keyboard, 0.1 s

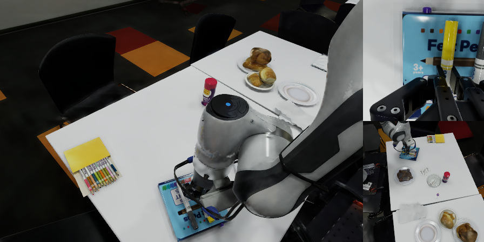R 99 582 277, 0 100 -1, -94 0 -35, 14. Camera 618, 5 71 70, 100 -7 0

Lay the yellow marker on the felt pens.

> z21
